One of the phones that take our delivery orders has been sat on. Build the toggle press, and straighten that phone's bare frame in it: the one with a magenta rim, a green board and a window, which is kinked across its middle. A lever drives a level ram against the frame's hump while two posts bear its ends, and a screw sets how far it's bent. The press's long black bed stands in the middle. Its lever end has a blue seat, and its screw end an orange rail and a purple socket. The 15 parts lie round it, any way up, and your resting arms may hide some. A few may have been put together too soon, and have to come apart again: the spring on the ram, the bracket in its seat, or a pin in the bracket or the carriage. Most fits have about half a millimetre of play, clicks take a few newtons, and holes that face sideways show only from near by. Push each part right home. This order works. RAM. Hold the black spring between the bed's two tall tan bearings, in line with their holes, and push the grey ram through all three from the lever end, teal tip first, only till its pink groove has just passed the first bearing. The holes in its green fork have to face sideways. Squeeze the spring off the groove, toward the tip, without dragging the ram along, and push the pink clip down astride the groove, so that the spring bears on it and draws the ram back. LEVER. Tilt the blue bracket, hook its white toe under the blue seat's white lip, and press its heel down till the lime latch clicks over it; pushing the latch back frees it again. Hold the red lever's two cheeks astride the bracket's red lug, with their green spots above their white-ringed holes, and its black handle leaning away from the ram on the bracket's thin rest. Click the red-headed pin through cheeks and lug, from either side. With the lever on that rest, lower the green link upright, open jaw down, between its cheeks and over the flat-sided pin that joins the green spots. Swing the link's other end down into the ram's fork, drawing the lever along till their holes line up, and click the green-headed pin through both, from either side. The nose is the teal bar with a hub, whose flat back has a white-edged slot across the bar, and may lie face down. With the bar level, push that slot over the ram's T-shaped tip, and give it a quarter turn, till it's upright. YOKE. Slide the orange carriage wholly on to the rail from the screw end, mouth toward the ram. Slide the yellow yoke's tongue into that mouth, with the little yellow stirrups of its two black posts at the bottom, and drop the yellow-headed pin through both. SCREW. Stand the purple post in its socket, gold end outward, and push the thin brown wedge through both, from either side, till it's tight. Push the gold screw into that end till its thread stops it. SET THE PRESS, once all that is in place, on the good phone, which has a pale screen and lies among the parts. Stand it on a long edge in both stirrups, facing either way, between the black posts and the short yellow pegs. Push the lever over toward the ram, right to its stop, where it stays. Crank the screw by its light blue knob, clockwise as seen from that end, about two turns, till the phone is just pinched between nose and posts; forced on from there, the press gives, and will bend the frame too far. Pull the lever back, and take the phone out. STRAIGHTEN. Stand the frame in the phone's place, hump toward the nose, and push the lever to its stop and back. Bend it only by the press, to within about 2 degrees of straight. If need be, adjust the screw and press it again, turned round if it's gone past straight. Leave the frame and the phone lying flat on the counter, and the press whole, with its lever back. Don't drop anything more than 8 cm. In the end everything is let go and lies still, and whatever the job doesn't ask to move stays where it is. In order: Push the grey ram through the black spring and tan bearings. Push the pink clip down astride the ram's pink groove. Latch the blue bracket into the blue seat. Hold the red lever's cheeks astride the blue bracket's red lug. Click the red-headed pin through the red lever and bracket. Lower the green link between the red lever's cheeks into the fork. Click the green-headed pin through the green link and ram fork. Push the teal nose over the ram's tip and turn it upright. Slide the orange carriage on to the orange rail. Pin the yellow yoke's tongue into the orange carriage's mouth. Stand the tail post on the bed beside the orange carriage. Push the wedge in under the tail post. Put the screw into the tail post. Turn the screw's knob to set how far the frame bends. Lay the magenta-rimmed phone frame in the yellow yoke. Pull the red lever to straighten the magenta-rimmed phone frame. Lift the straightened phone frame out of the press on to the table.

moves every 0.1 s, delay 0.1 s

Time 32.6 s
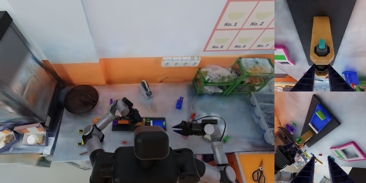C559 R569800350430566528540569440027e622757269 L507807370547588500501500600025e426760327

R523513493516478481500
R523513494515478481500
R524514494515478480500
R523514493514477480500
R523515493512477481500
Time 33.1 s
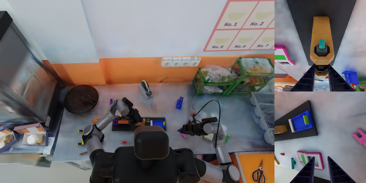C559 R582807346447582524581557484027e625752269 L507807370547588500501500600025e426760327

R523515493511476480500
R522515493510475480500
R521515493509475480500
R522516493508475480500
R517514493506478483500
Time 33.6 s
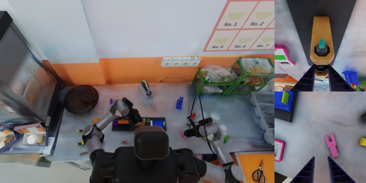C559 R595815343471593522592521533027e627747268 L507807370547588500501500600025e426760327

R513511495505483486500e500498495
R509508497504488490500e499500496
R505506497502491493500
R502503498501495497500
hold
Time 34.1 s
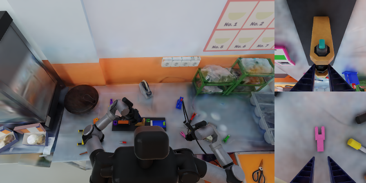C559 R601819341486596522583500556027e627745266 L507807370547588500501500600025e426760327

hold
hold
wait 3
R499503501
R499505501
R500507501
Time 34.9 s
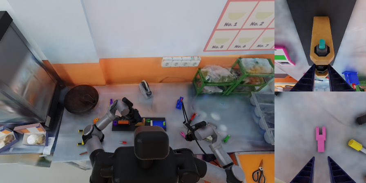C559 R600820341485596522582500557027e627745266 L507807370547588500501500600025e426760327

R500507502
R499507501
R499507501
R499507501500501501500
R500507502
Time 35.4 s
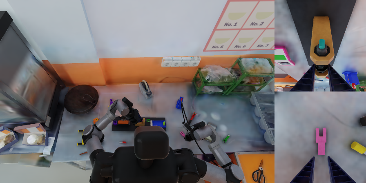C559 R600823341485596522582500557027e627747267 L507807370547588500501500600025e426760327

R500507501
R500507501
R499507501
R499506502
R499507502
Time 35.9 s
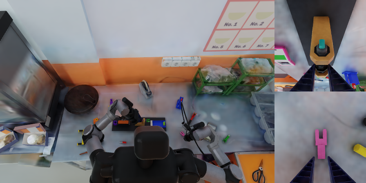C559 R599827342484596523583500556027e626748267 L507807370547588500501500600025e426760327

R500507502
R500507501
R500506501
R500506501
R500503501
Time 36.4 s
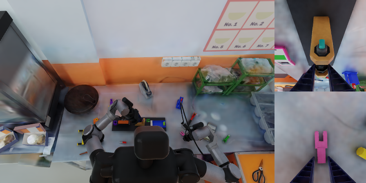C559 R599830343484596523583500556027e625750268 L507807370547588500501500600025e426760327

hold
hold
hold
R500501500501500500472
R500501500500500500472
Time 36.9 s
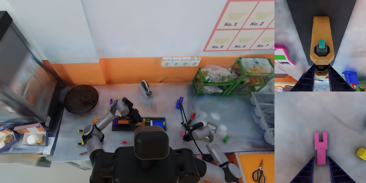C559 R599830343484596523583500556021e625750268 L507807370547588500501500600025e426760327

R500500499500500500485
R501500499500500500485
R501500499500500500485
hold
hold
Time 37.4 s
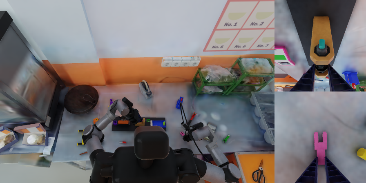C559 R599830343484596523583500556015e625750268 L507807370547588500501500600025e426760327

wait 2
R500494500
R500487500
R491478502496504502490
R482473504491509504490
R469473509486514507490
R459478509480519509490
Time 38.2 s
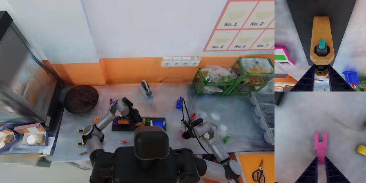C559 R593821343481597515588510546015e627748275 L507807370547588500501500600025e426760327

R456479509478521510490
R456478508479521511490
R456477507479522511490e489497542
R457476507478522511490e490492537
R460476507478521510490
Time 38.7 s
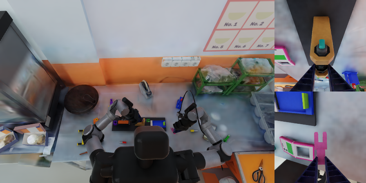C559 R572811346463592490593538503016e623750299 L507807370547588500501500600025e426760327

R458477506478521511490
R457477507478522511490
R458478507478522511490e492500514
R458480508478522511490e494499510
R460483510478522510490
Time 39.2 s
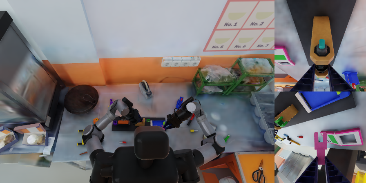C559 R547797350434571476569546444016e617753311 L507807370547588500501500600025e426760327

R459484512478521511490
R459486514478521511490
R463490515481519510490
R467493515483517509490
R470496515484516508490
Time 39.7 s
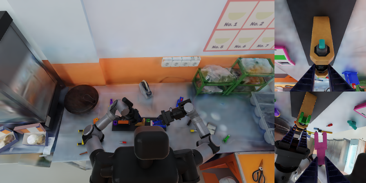C559 R527789358414547483533528410015e612759312 L507807370547588500501500600025e426760327

R471498515485515508490
R474499514487512507490
R478500513489510506490
R483501512491509504490
R486501509492507503490
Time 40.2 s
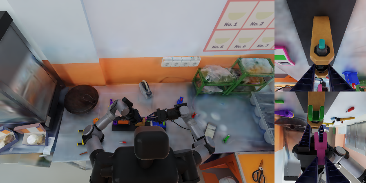C559 R514788367406533496507507400015e607766311 L507807370547588500501500600025e426760327

R489500506495505503490
R492501504497503502490
R496501501
R498500500
hold
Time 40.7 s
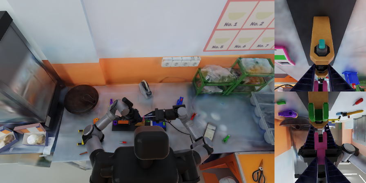C559 R511789369404529500500500400016e605768310 L507807370547588500501500600025e426760327

hold
R497502500
R495504501500500498490
R495505501
R496504500500500498490
R497503500
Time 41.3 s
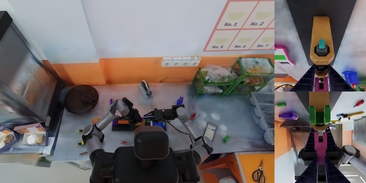C559 R509790370405531500500500400016e605768311 L507807370547588500501500600025e426760327

hold
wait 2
R500502500
R500505500
R500506500
R500506499
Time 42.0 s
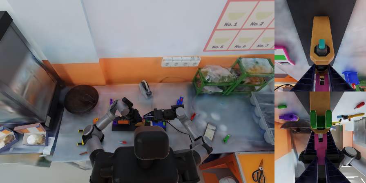C559 R509792370405532501499500400016e604769311 L507807370547588500501500600025e426760327

R500505499
R500505499
R500504499
R500504499
R500505499
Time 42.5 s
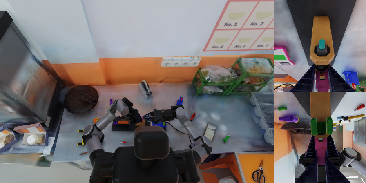C559 R509793370405532501499500400016e603769311 L507807370547588500501500600025e426760327

R500505499
R500505499
R500505499
R500506499
R501506499
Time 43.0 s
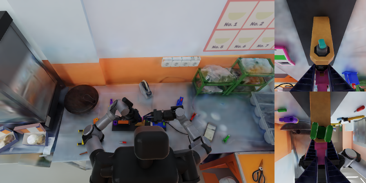C559 R508795370405531500500500400016e603770311 L507807370547589500501500600025e426760327

R501507499
R501506499
R500506499
R500506500
R500504499
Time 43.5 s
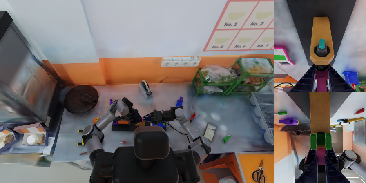C559 R509798370405532501499500400015e602771310 L507807370546589500501500600025e426760327

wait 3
L501500500
L502501500
L503501500
L503501501
hold
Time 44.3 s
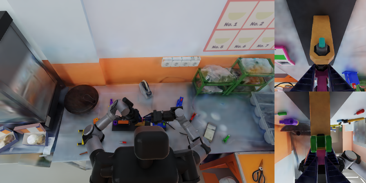C559 R509798370405532500499500400016e602771310 L508807370547588500501500600025e426760327

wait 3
R500500500
hold
R500500500500500500514
R500500500500500500509
R500500500500500500506
hold
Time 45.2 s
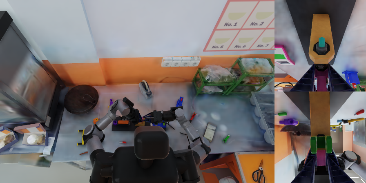C559 R509798370405532501499500400025e602771310 L508807370547588500501500600025e427760327

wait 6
L499500500500500500514
L500500500500500500509
L500500500500500500507
L502499498
L502499498
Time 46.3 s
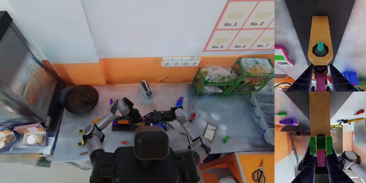C559 R509798370405532501499500400025e602771310 L508808370546589500500500600034e426760327

L502499499
L502499499
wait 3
L497493500
L493487500
L489483501
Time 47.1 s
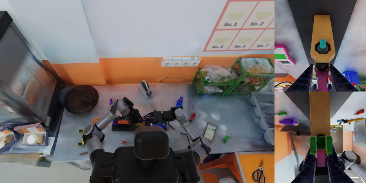C559 R509798370405532501499500400025e602771310 L507806370547588499501500600034e426760327

L489482501
R508497500 L492485501
R516495500 L494489501
R527494504500503499500 L497495501
R533492506498505498500 L499498501
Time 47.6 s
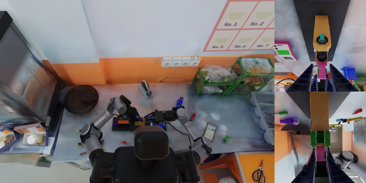C559 R513797370405532501499500400025e604769309 L503799370547588500501500600034e423757328

R535492513495512496500
R533493519493518494500
R537492524492524493500
R542489528491527492500
R546489530490529491520
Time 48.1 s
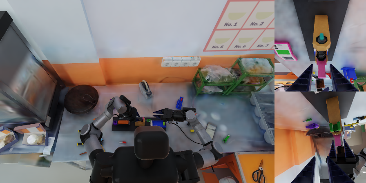C559 R532792380413541525467488406025e617760300 L503799370547588500501500600034e423757328

R547488531489530490520
R548490530489530490511
R542494526490526490500e513444505 Le496496500
R525497515494515494500e505467505 Le496496500
R522499515495514495500
